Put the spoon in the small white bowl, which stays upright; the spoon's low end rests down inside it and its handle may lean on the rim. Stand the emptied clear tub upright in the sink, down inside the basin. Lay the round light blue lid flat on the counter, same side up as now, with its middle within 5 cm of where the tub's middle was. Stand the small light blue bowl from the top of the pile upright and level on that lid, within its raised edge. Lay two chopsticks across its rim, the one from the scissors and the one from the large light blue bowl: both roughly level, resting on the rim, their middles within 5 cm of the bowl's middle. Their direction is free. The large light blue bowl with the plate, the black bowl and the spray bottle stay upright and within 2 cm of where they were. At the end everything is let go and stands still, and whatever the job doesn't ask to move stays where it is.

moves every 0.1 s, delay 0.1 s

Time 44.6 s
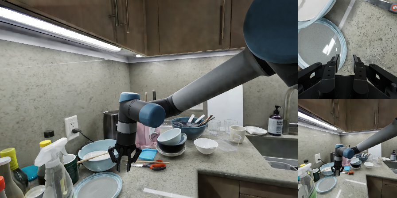C508 R468594385485599497597515517027

R497500500
hold
hold
hold
R501499501
R502500501
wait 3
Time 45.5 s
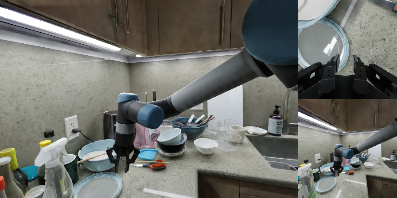C508 R467594385485599497597515517027

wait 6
R498504500
R497511500
R496516500
R496522499
R496521499
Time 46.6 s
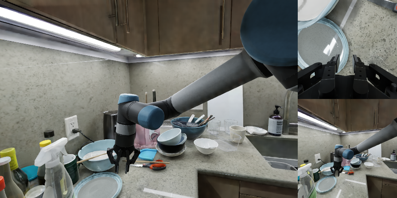C508 R467595385485599498597515517027

R496523498
R496524498
R496526498
R496527498
R496523498
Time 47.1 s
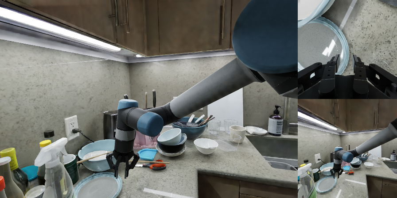C508 R466602385485599498597516517027

R496523498
R496523498
R497520498
R498517498
R499512498499501500473
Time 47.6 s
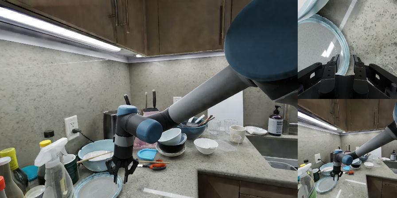C508 R465607385484599498597516517027

R499509498499501500473
R499507498499501500473
R500506498
R500505499500500500480
R500504499500500500489
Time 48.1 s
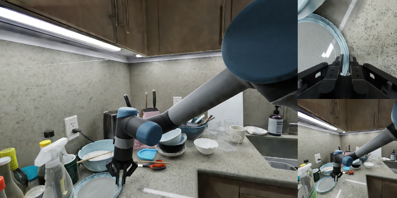C508 R465609385484599498597516516011

R500504499500500499489
R501504499500500499489
R501504498
R501504498
R501504498
R501504498
R504502497
R508500496
R511498495
R514497494
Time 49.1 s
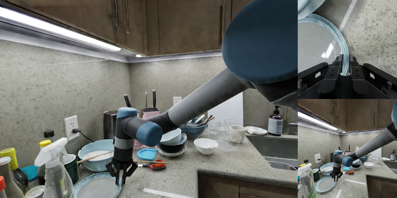C508 R465609385484599498597516516011

R515497495
R515496495
R514495496
R513495497
R511494498
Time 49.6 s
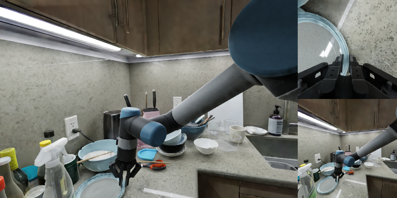C508 R469609383485599497597515516011

R510494498
R507494499
R509491499
R512487498
R514484497
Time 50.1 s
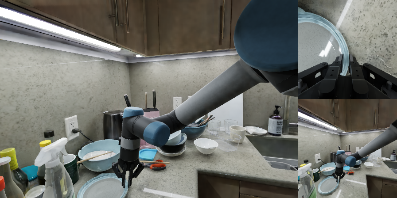C508 R472608382485599497598515516011

R512486498
R509489499
R505492500
R503494500
R501495500
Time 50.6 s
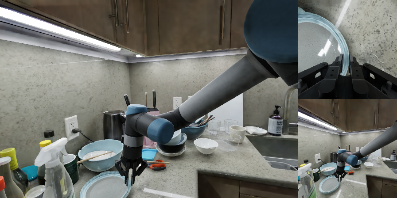C508 R475605381485599498597515516011

R500497500
hold
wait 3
R510500502
R537497504500503500490
R573494503500506500490
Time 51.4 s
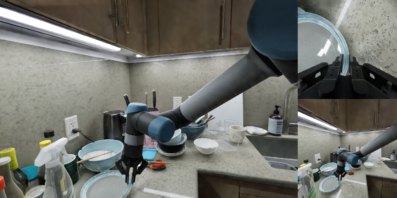C508 R476604381485599498597515516011

R608492498500510500490
R629492490500512500490
R605495488500510500490
R599497482500510500490
R577499482500507500490
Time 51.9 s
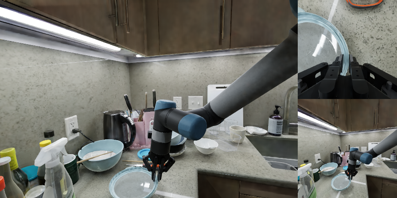C508 R504602380485599499599515507011

R554500485500505500490
R534501490500503500490
R518501494
R509501497
R504500499
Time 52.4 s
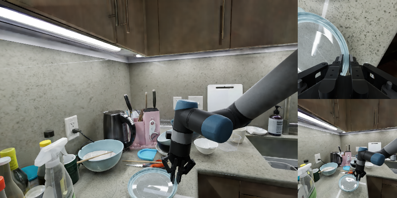C508 R520602376485599499599515502011

R502500499
hold
hold
hold
hold
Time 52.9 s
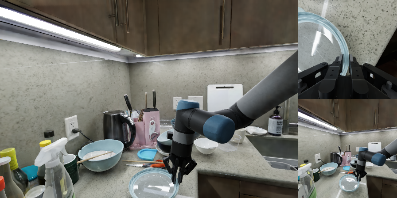C508 R521602376485599500599515502011

hold
R499506501
R499512500
R500517500
R500520500
R500521499
R500517499
R500514499
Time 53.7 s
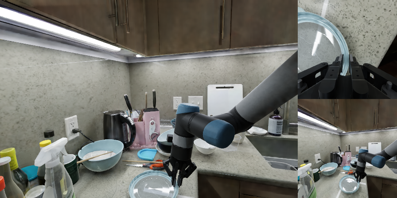C508 R521605376485599500599515502011

R500511499
R500508499500500500517
R500506499500500500517
R500504499499500500517
R500503499499500500517
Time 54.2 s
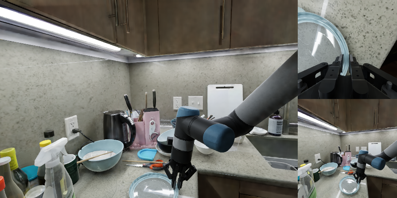C508 R521608376484599500599516502012

R500503499499500500516
R501503499
R501502500
hold
hold
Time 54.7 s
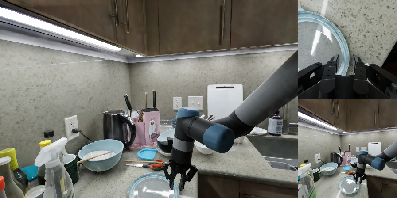C508 R521609376484599500599516502028

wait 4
R500493500
R500487500
R500481500
R499477501
R499474501
R499473501
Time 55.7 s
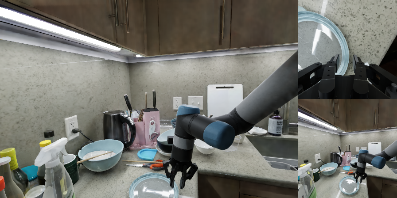C508 R521606376485599499599515502028

R499478501
R499484502
R499489502
R498493502
R498495502
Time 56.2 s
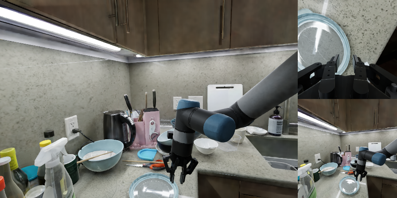C508 R521601375485599499599515502028

R499496502
R499496501
R499497501
hold
hold
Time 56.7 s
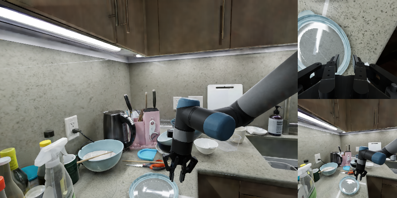C508 R521600376484599499599516502028

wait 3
R500499506500501499500
R501493523501503498500
R502483548501507497500
R506472577502511495500
R512460603502515493500
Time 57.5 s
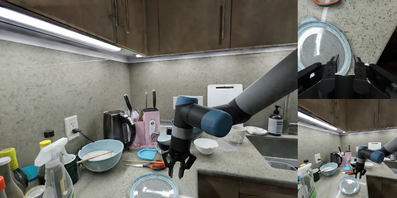C508 R520598379485599500599515501028

R520450622502518492500
R519459599502515493500
R526454604502516493500
R533450604502517492500
R540445607502518492500
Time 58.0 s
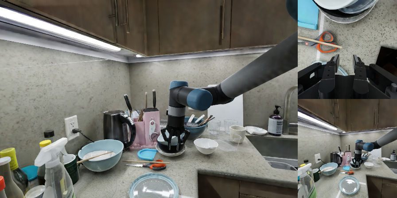C508 R525584412493600505598508485028

R545445602502518492500
R544450588502516493500
R536462566501513494500
R526476543500508496500
R516487525500505497500
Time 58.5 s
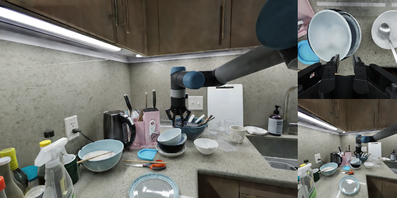C508 R537568439501600508595501468028

R509495513500503499500
R505500506
R503502503
R502503502
R502503501
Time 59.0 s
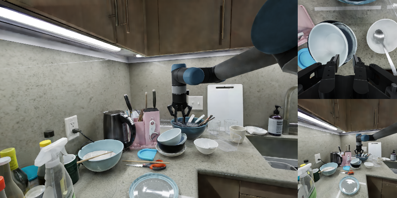C508 R540565444503600508594500465028

R501503501
R500502501
hold
hold
hold
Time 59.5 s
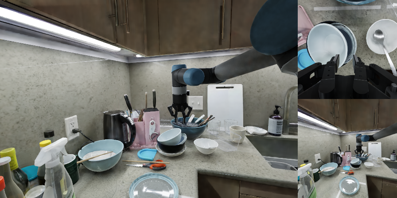C508 R540566444503600508594500465028

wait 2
R500505500
R500511501
R501517501
R501522501
R501524501
R502525501
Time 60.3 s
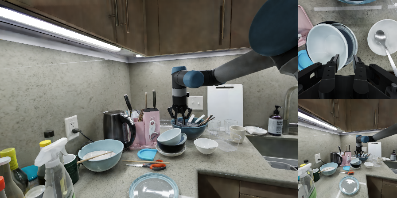C508 R540569445503600508594500465028

R502526501
R502526501
R502527501
R502526501
R502525501
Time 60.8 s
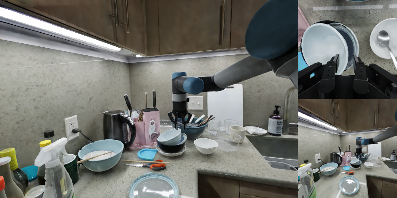C508 R540576446503600509594500465028

R502524500
R502519500
R501515499
R501510499499499500472
R501507499499499500472
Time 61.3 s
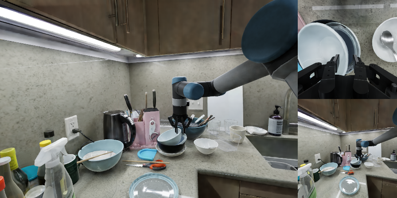C508 R540582446503600508594500465028

R501505499499499500472
R501504499
R501503499500500500479
R501502499500500500493
R501502499500500500495
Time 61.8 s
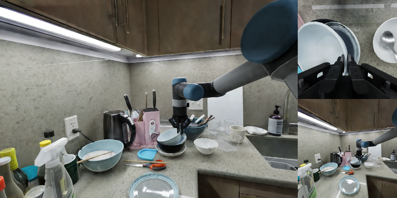C508 R540583446503600508594500466005

R501502498500500500495
R501501498499500500495
R501501498
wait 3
R500495499
R500489499
R500483499
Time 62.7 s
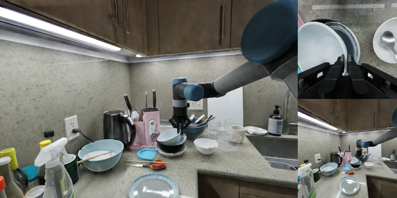C508 R540583446502600508594501466005

R500478499
R500473500
R500471500
R500470500
R500469501
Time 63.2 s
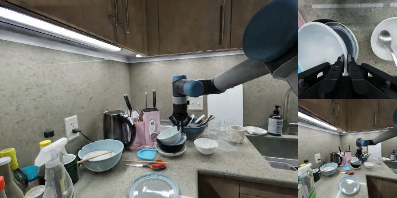C508 R541579446503600507594500466005

R500469501
R500468501
R500468501
R500468501
R500474501
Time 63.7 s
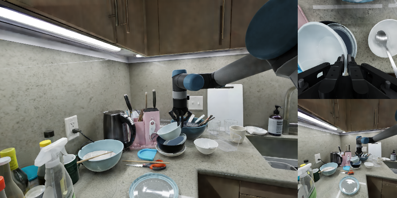C508 R541572446503600507594500466005

R500480501
R500485500
R500489500
R500492500
R500495500
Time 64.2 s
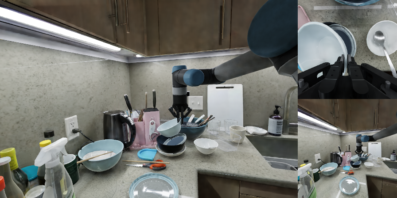C508 R541567446503600507594500466005

R500498500
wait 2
R500502500
R500502500
R500502500
R500502500
R500502500
R500502500
R500502500
R497504496500499501495
R490509486500497503495
R480516470500494506495
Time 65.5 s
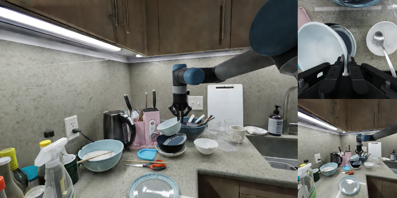C508 R541566446502600508594500466005

R468523449500490510495
R458530428500486513495
R452535407500483517495
R449538390500481519495
R461529410500485515495
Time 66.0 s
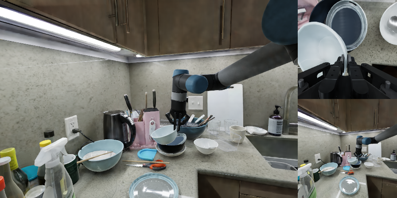C508 R531574430491599507596510476005

R463529402500484516495
R468528396500483516495
R470528388500482517495
R474526387500482517495
R480521398500484515495
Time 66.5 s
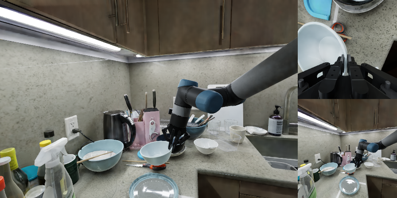C508 R520584399474596504596527492005

R486515420500488511495
R491509446500492508495
R495504468501495505495
R497501483501498503495
R498499492
